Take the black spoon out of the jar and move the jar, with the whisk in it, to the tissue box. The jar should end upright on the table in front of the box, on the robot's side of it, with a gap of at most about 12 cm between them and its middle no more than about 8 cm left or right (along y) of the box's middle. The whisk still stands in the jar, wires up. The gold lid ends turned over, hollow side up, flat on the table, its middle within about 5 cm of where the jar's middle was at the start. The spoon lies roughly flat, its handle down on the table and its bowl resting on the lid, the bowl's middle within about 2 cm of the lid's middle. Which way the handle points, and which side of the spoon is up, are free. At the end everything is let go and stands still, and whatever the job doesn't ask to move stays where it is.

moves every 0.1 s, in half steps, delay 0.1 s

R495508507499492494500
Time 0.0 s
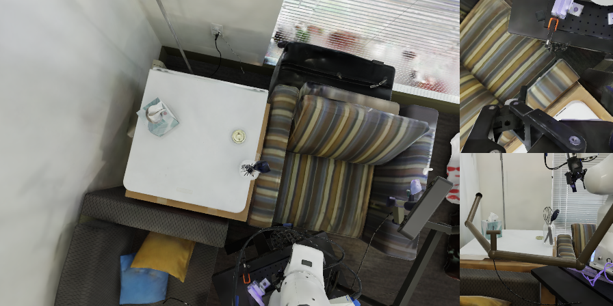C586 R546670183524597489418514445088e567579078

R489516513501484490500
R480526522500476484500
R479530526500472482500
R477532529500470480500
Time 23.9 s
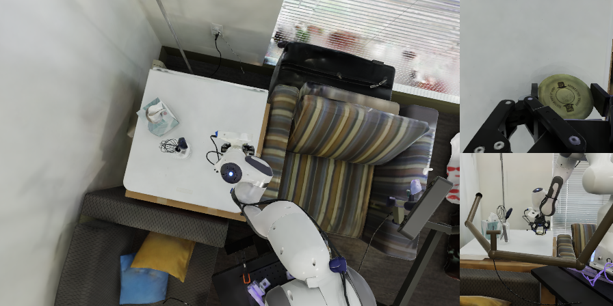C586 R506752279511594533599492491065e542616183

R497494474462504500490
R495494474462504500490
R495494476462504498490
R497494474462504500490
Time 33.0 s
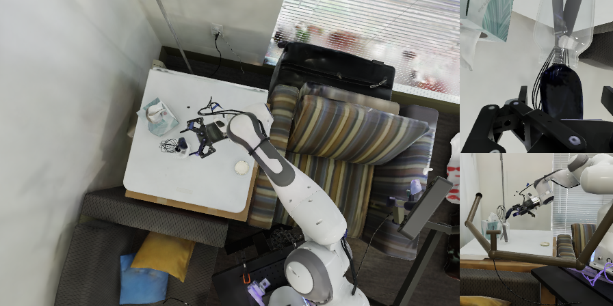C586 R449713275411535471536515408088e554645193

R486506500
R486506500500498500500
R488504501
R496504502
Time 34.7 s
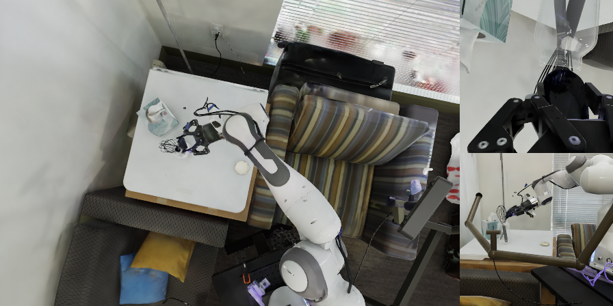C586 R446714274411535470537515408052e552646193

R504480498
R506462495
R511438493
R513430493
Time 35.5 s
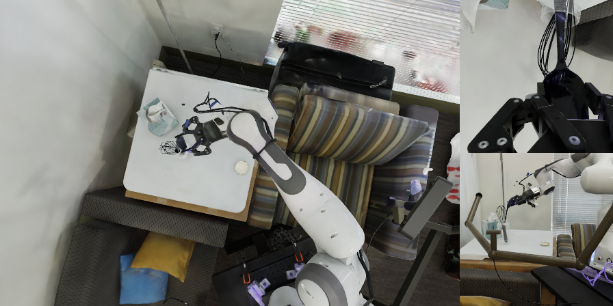C586 R450693273411536471537515408052e558632190

R530430495
R532432497
R530432503
R527428509
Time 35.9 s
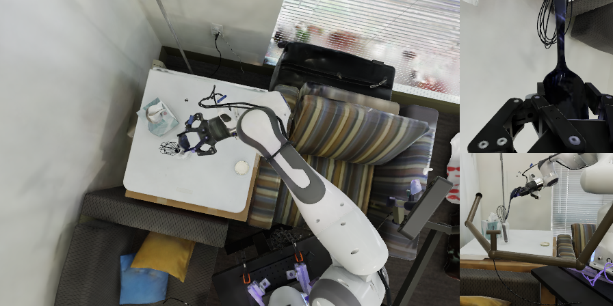C586 R456679272411536471537515408052e562623187

R515458506
R502490502
R496510498
R498504502
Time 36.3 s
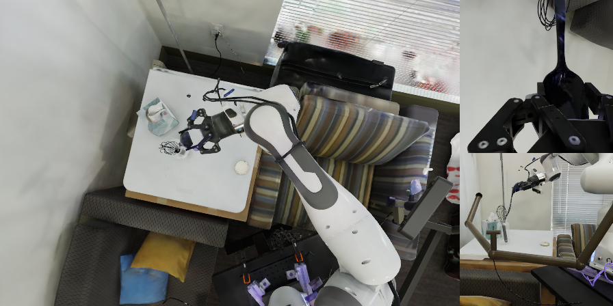C586 R458671273411535470537515408052e563620186

R502496504
hold
hold
hold
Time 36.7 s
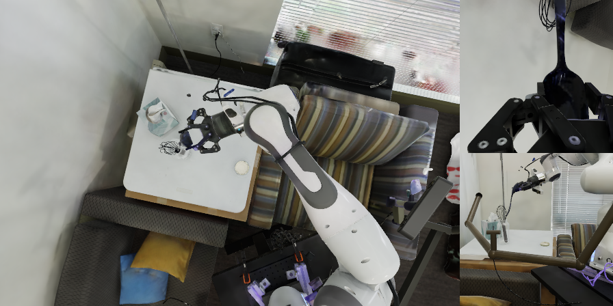C586 R458671274411535471537515408052e563620186

hold
R518504502509496493490
R537506504517490486490
R551512503524486479490
R550518501528486479490
R544540493528486477490
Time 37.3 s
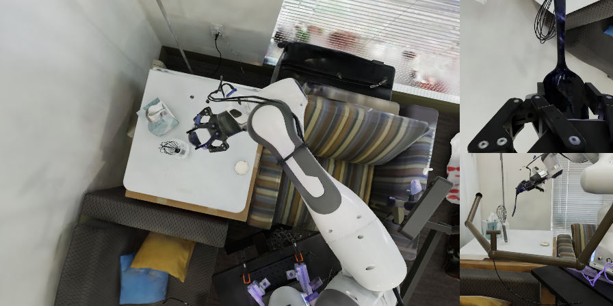C586 R466673274418548470545523414052e563618184

R539550488528486477490
R535560486528486477490
R533564484528486477490
R534564482528486477490
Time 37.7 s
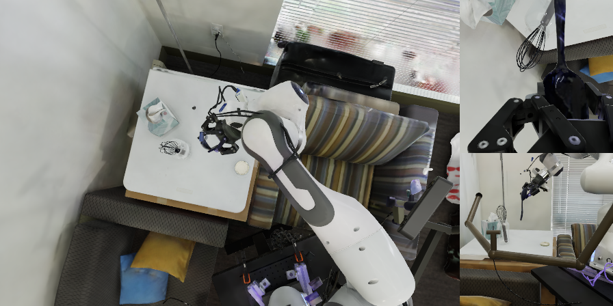C586 R475684272431567473559531425052e563611181

R534562484530486477490
R534562484530486477490
R534562484530488477490
R534562484528486479490
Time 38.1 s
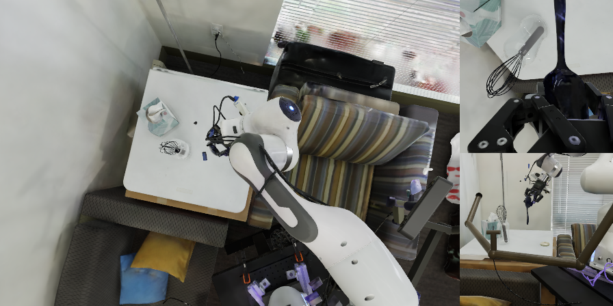C586 R482697269446582482572534439052e562604177

R534562484528486477490
R534560484530486477490
R533562484532486476490
R534562482530486477490
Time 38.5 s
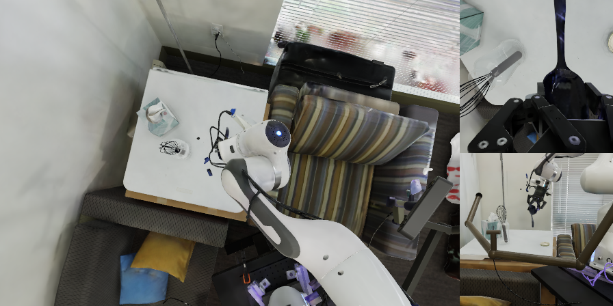C586 R489710265461592495583532455052e560599172

R535562486528486477490
R535560488530486477490
R535558486530486477490
R534558484530488477490
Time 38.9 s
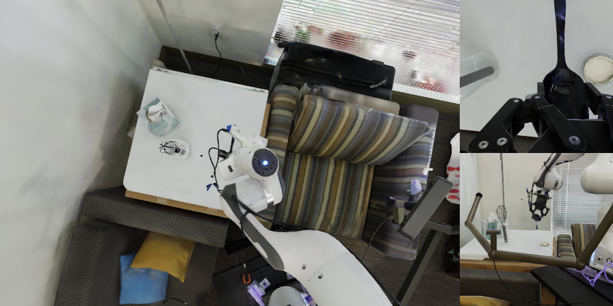C586 R496723262477597511592525471052e556596170

R533558486530488479490
R533560488530486479490
R533560486530486477490
R527556489528488479490
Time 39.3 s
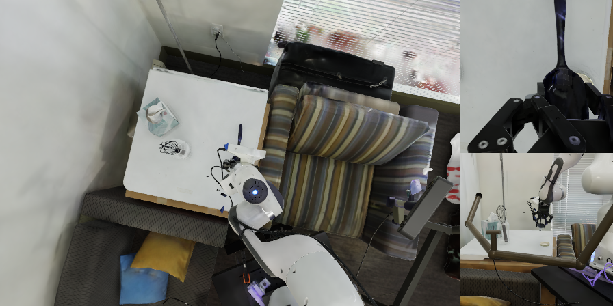C586 R504736259490595529598514485052e546596169

R513534495521492486490
R515534494517492488490
R516520500513494491490
R506516497510496497490
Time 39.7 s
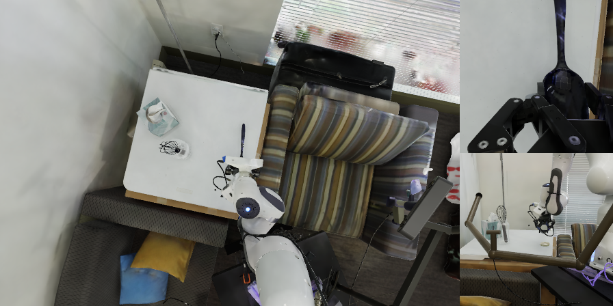C586 R508744257499591541600505492052e527600168

R502524498508496495490
R510534501509494493490
R504544496509494493490
R500534498510496495490
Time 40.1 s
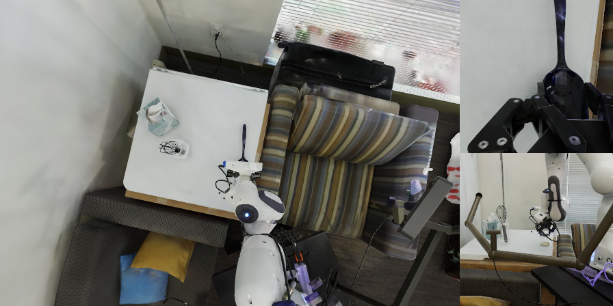C586 R510750256501589546600501496052e515607166

R502512504506498497490
R500510502
R500514500502498500490
R498518502e478526500
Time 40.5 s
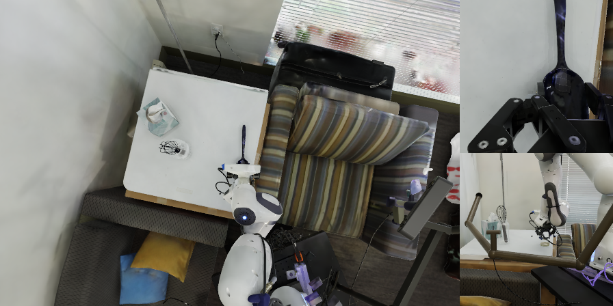C586 R510754256503587549600499497052e507614165

R496518500504498500490
R496514502
R498512500502498498490
R498512502
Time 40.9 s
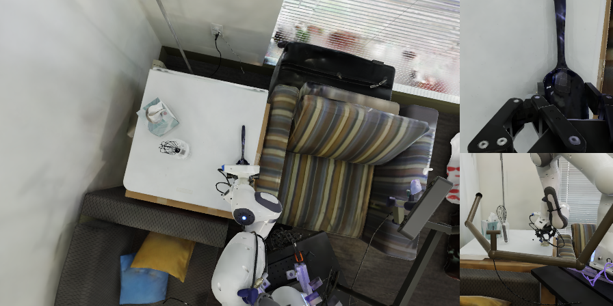C586 R510757256503586550600498498052e503619165

R496506502
R498500500
hold
hold
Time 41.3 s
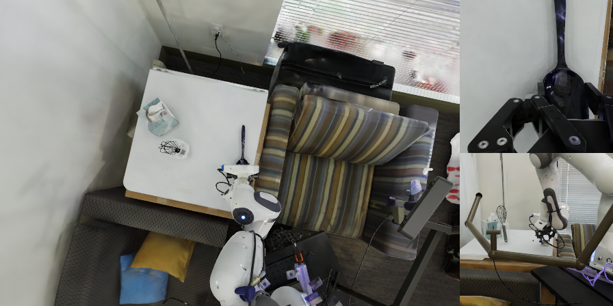C586 R510758256503586551600497498052e502620165

hold
hold
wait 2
R500500500502500500536
R500500500502500500536
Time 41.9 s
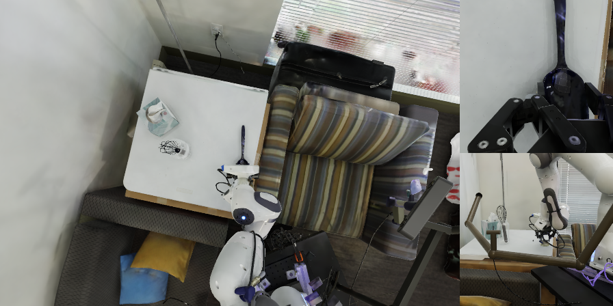C586 R510758256503586551600497499052e502620165

R500500500500500500536
R500500500500500500527
R502482496500500500517
R497464488500500500508
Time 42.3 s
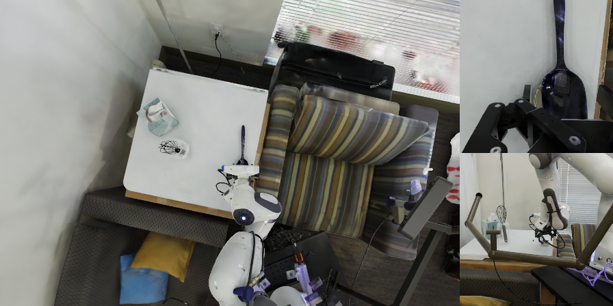C586 R510758256503586551600497499084e502619164

R498438480
R502426478
R502428478
R502432478
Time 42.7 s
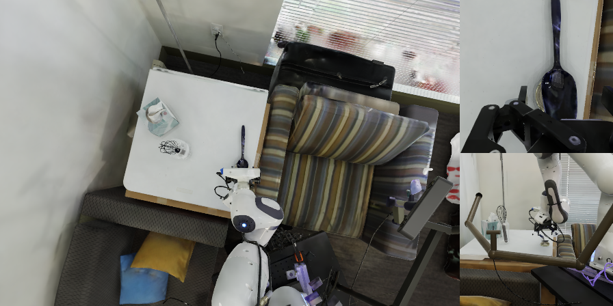C586 R510746253503586551600498499088e505609159

R502448482
R502458484
R501482492
R500494496
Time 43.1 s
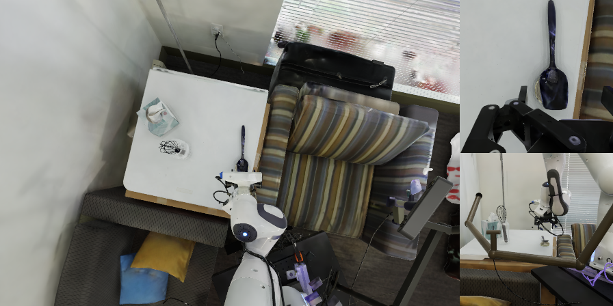C586 R510735250503586551600498499088e510599154

hold
hold
hold
hold
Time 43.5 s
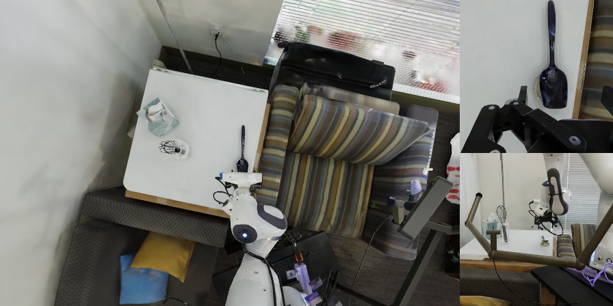C586 R510735250503586551600497499088e510598153

hold
hold
hold
hold
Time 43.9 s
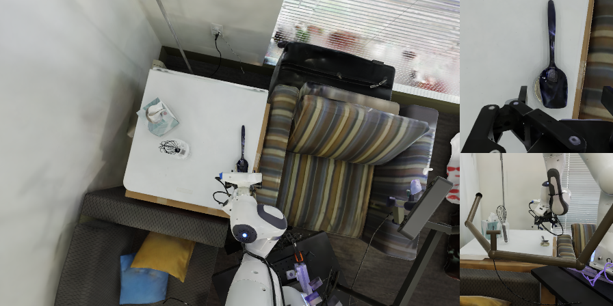C586 R510735250503586551600497499088e510598153

hold
hold
hold
hold
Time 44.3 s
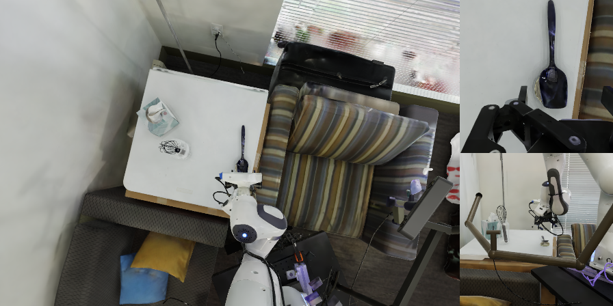C586 R510735250503586551600497499088e510598153

done
